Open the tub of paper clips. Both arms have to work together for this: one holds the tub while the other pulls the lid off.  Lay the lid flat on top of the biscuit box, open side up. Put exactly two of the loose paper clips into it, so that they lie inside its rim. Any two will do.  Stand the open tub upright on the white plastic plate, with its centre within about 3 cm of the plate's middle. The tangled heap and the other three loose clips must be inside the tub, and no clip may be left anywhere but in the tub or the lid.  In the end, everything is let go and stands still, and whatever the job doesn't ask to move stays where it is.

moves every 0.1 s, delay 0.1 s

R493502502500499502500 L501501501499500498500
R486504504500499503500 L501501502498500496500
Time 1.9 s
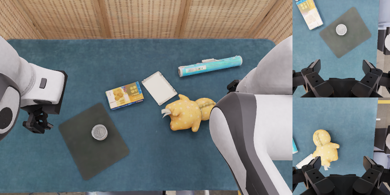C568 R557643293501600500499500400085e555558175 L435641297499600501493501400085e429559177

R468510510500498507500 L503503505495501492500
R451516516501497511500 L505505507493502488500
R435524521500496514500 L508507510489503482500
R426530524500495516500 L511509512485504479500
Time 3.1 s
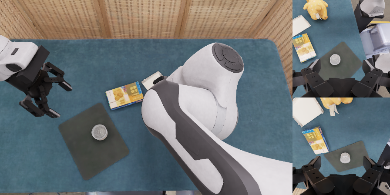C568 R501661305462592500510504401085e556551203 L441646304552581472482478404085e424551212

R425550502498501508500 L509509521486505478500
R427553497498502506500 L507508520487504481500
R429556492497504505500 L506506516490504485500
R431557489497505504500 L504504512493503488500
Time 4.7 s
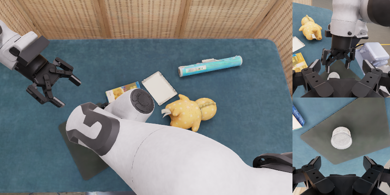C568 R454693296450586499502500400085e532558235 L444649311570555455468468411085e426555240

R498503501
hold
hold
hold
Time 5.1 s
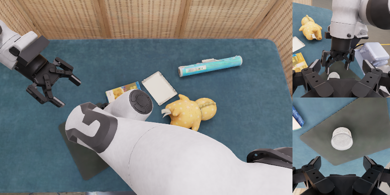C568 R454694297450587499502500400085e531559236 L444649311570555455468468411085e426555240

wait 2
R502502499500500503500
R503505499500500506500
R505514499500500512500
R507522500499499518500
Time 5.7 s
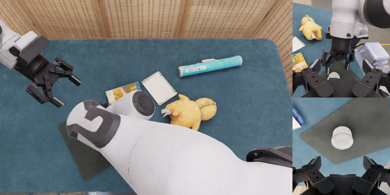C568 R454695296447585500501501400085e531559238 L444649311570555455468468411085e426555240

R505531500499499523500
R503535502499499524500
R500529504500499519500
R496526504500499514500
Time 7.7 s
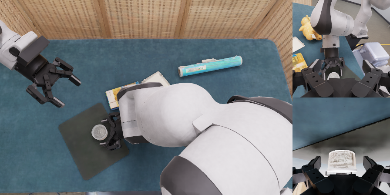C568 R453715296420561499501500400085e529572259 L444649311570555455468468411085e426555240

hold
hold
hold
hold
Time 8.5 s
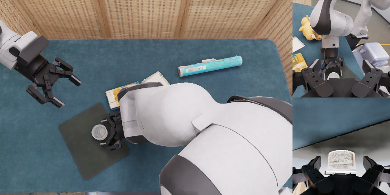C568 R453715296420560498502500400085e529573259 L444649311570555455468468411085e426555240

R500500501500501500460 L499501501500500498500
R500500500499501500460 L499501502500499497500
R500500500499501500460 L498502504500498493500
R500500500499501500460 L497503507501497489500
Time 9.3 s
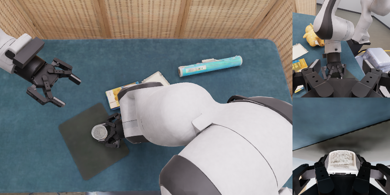C568 R453715296420560498502500400054e529572259 L444649312579546460469473409085e424556244

R500463500 L492510522502492472500
R500443500 L494510524502491472500
R503423507 L498509525503490473500
R508410511 L501509525504489473500
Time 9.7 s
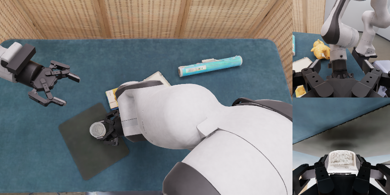C568 R451709298419559498502499400054e530569255 L444651316592524469473481406085e422561253

R517412525 L506508524505488474500
R524420537502499498490 L509508523506487474500
R533430546 L512508521507485474500
R537438552 L513508519507483474500
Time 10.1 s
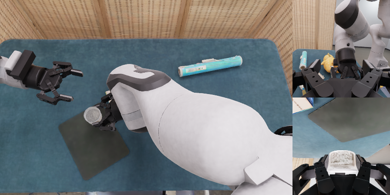C568 R454682310420560497504500400054e538559243 L448653322599499484484491402085e419567262

R538444549500501500490 L511507516506484477500
R538448543499502501490 L509506514505486480500
R530459530 L504504511505489484500
R522468519 L501502510505491487500
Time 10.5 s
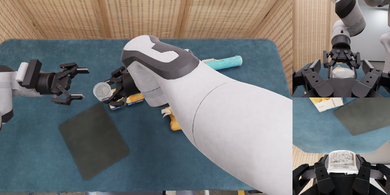C568 R464669324420560498502500400054e543557239 L452655325598483496495496400085e418571267

R512480507 L497500508504494491500
R505488500 L495499506503496494500
R502492497 L494499505503497495500
R501493496 L494499505503497496500
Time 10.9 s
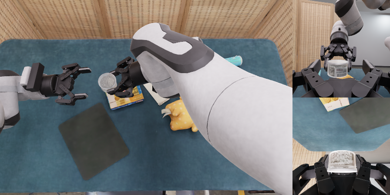C568 R468664329420560499501499400054e545556238 L454656326598478499499497400085e417573269

R502493497 L494499505503497496500
R502493497 L495499505503497496500
R502494498 L495500504502498496500
R502496498 L497502503501499497500
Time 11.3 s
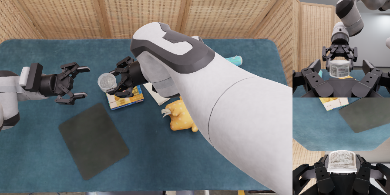C568 R468663328420560498502499400054e545556238 L453655327597476501501499400085e417573269

R501499498 L498502502
R501501497 L499502502
R501503497 L500500502
R501502497 L500499502
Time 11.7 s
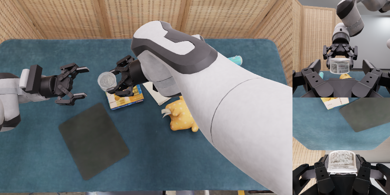C568 R468662328420560498502500400054e545556237 L452656327596473502502500400085e416574270

R501502498
hold
hold
hold
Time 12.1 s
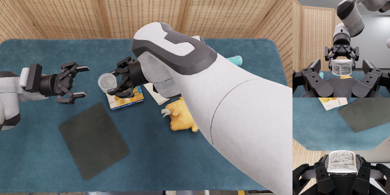C568 R468662328420560498502499400054e545555237 L452655328596474501501500400085e416574270

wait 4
L505500499
L510500499
L520500499
L527500499
L529500499
L528501499500498502500
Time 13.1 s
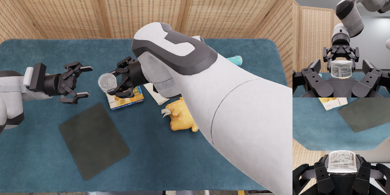C568 R468662328420560498502499400054e545555237 L456655328596472499499500400085e417575271

L523501499500497503500
L519501499500497503500
L516499499500497503500
L512499499500496504500
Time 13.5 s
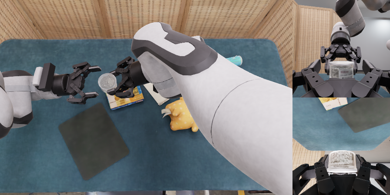C568 R468662328420560498502499400054e545555237 L462655328596471498498500400085e419575271

L512499499501496504500
L513498499501496504500
L514498499501497503500
L513498499501497503500
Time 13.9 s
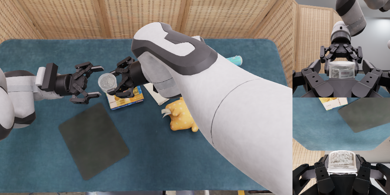C568 R468662328420560498502499400054e545555237 L464655328596471499499500400085e420574271

L510499499500497503500
L507500499500497504500
L506500499500497504500
L505499499500497504500
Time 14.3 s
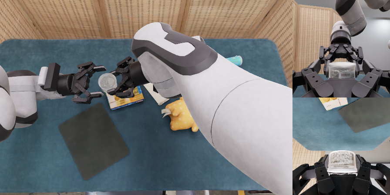C568 R468662328420560498502499400054e545555237 L466655328596471499498500400085e421574270

L505499498500497503500
L505498498501497503500
L503498498
L502498499
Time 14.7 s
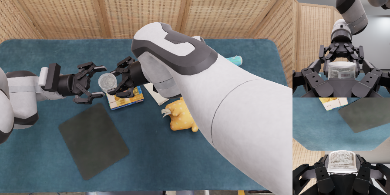C568 R468662328420560498502500400054e545555237 L467655328596474501501500400085e421572269

hold
hold
L499502501
L499503501
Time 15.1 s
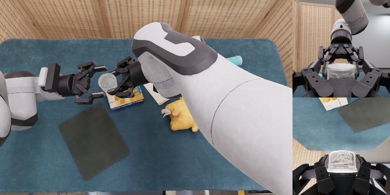C568 R468662328420560498502500400054e545555237 L467654327597475502502500400085e421571267

L499502501
L499502501
L499502501
L499502501
L499502501
L499502501
L499502501
L499502501
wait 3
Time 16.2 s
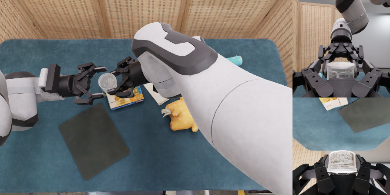C568 R468662328420560498502499400054e545555237 L467655327597475502502500400085e421571268

hold
hold
hold
hold
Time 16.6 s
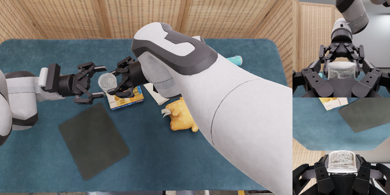C568 R468662328420560498502500400054e545555237 L467655328597475502502501400085e421571268

hold
hold
L500498499499501499460
L500498499499501499460
L500499499499500499460
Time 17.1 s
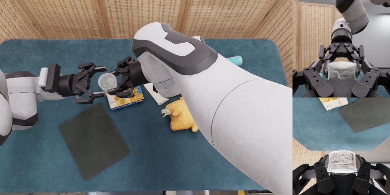C568 R468662328420560498502500400054e545555237 L467655328597475501502501400076e421571268

L500500499499500500460
L500500500499500500460
L501499499500500500460
L501499499500500500460
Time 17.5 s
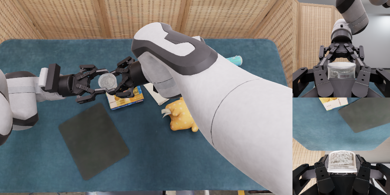C568 R468662328420560498502500400054e545555237 L467655328597474502502500400056e421572268

L501499499500500500460
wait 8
L501498499
L501496499
R499501500 L501494499
R499502500 L501491499
R499504500 L501487499
R499505500 L501483499
R501506500 L497477499
R504506500 L493472499
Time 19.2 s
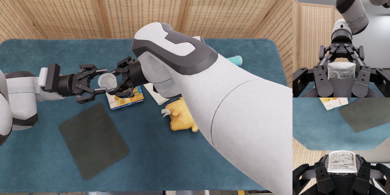C568 R468662328420560499502500400054e545555237 L467655328597474502502500400056e421571268

R510508500504500500490 L488465500492500501490
R516511499508500500490 L483460501484500503490
R525515502517499500490 L485466502473499505490
R534517505524500501490 L487478503464498508490
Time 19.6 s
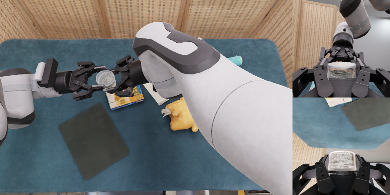C568 R468662329419558502502506400053e546555236 L465649329597475502499490401056e421568264

R537512512530499503490 L492496504458497511490
R538508517533498504490 L498507504455496512490
R538507522529498504490 L501512505454496512490
R537507526525497503490 L503513506454496511490
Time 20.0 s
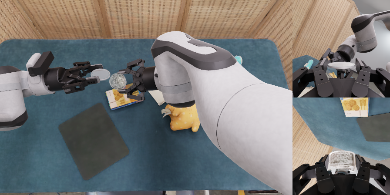C568 R477667333417553518502535406053e547555237 L463647330599486509501450413056e422562255

R535511526516496503490 L502513507454496511490
R533514526509496502490 L501513507454496512490
R532518526504496501490 L500513507454496512490
R530521525502495500490 L500514505454497512490
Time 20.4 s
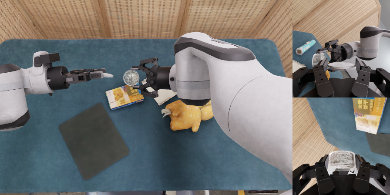C568 R488671339416548525503550413053e549557242 L465650332599500513507416447056e424559250

R530525521495495497490 L500516503454496512490
R530528518490495495490 L500519503454495512490
R530530514480495492490 L501523504455492511490
R530530512472496490490 L502526504456490511490
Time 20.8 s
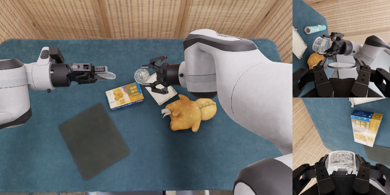C568 R497679344418554521507546411053e550561249 L467655334598514513515401493056e426557247

R529531511468496488490 L503531504456486510490
R530533510466497487490 L505534503457483510490
R529536509471497488490 L506536502458480509490
R529539509477497489490 L507536503459478509490
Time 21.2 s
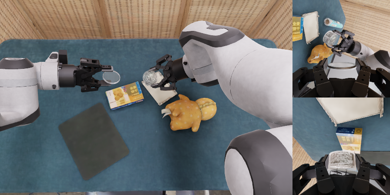C568 R505688346425567501514518403053e550566257 L470664335595528514520411540056e428557247

R525541508485497491490 L507536504459476509490
R523542507490497493490 L507535504459475509490
R516539505493497495490 L506535505459475509490
R512536503495497497490 L506535505459475509490
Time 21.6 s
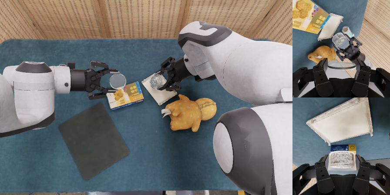C568 R512700347431572491517504401053e550573266 L474674336589543519513438578056e431557247

R509530503497498498490 L505539506459475509490
R508525504498498498490 L505543507459475509490
R508519505 L504555508464477508490
R507514506 L503565511468480508490
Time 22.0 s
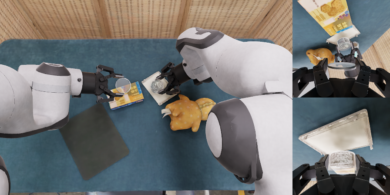C568 R513709347432572488518500402053e549578271 L477684335581556517495478597056e435558249

R506510506 L500564512479487506490
R506508506 L497560514488492505490
R505505506 L495548515495495504490
R505503505 L494538515499496503490
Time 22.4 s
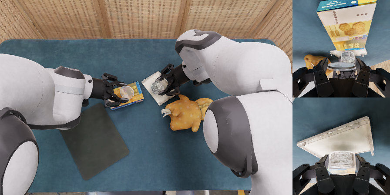C568 R513712347433573487518500402053e549580272 L479700334577562513484500599056e438564259

R505501505 L494527514501498503490
R505501505 L494520513502499503490
R505501505 L494514512503499503490
R505501505 L494510512503499502490
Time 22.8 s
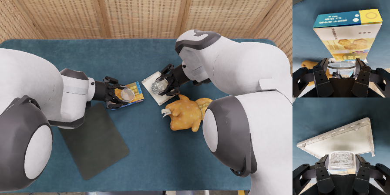C568 R513713347433573487518500402053e549581273 L479707335577563512482503598056e440568264

R505501504 L494508511503499502490
R505501502 L493507510503499502490
R504501500 L493506510503499502490
R502500499 L493506510503499503490
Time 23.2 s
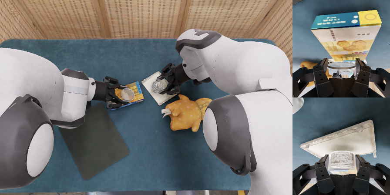C568 R514713348433573488518500402053e550581273 L479707335577563512482503598056e440569265

L494506509503499502490
R499499499 L496505506
R499499498 L498503503
R499499499
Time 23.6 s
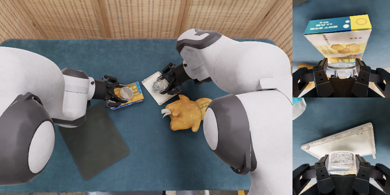C568 R514713348433573488519500402053e550581273 L478709338575564515481500598056e440569266

R499499499
hold
hold
hold
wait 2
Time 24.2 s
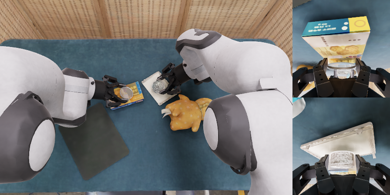C568 R514713348433573487519500402053e550581273 L478709338575564515481500598056e439570266

hold
hold
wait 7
R500500499500500500524 L500499499500500500529
R500500499500500500524 L500499499500500500529
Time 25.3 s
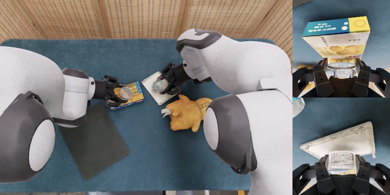C568 R514713348433573487519500402053e550581273 L478709338575564515481500598056e439570266

R500500499500500500524 L500499499499500500529
R500500500500500500518 L500499499499500500521
R500500500500500500509 L500499499499500500512
hold
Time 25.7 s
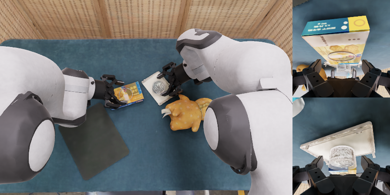C568 R514713348433573487519500402077e550581273 L478709338575564515481499598084e439570266

hold
hold
hold
hold
hold
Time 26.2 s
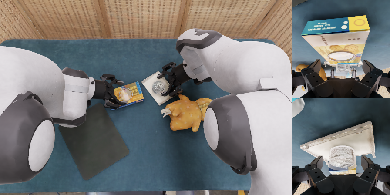C568 R514713348433573487519500402077e550581273 L478709338575564515481500598085e439570266

hold
hold
R501493500 L496495498
R502486500 L492490497
R504468500501497500500 L480477496
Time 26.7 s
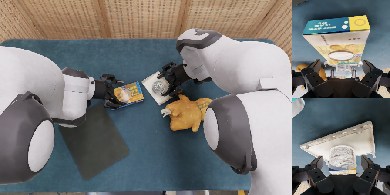C568 R514713348433573487519500402077e550581273 L478708338575564515481500598085e439569265

R506451499502494499500 L469465495
R506450497505485497500 L453456496500500501500
R505456495508476496500 L443450496500500501500
R502470493510470495500 L436449496
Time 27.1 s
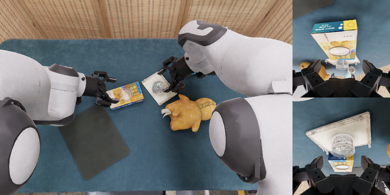C568 R515702349436574482529501404077e551577270 L468701338573567514481500598085e436565260

R499484493511467495500 L434450495500500501500
R496493493512465495500 L434453495
R495497493512464496500 L436455495499501501500
R495498495511463495500 L442460496498501501500
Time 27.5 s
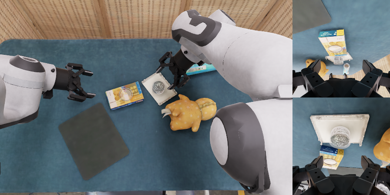C568 R516696346450581469562508422077e549575268 L444685338570569515480499598085e428558249

R496499496511463495500 L448464498
R496501498509463493500 L461472501499501500500
R496503499508463492500 L472480503
R497506500507463490500 L486489503
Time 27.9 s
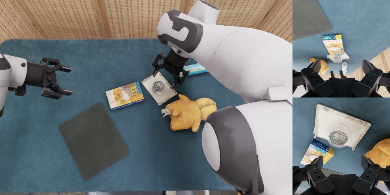C568 R516695345467587463584509446077e546575267 L430676336569571515480499598085e424556243

R497509501506464489500 L495495503
R497512502505464488500 L499498502
R498513503504464487500 L500499502
R498513503504464486500 L500499503
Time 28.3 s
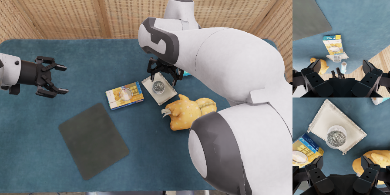C568 R516696344493592462598499480077e541576267 L428674336569571515480499598085e424555242

R499512503504464486500 L499500503
R499511504503467487500 L498501503
R499511505503469488500 L497503502
R499509505503476491500 L497504502
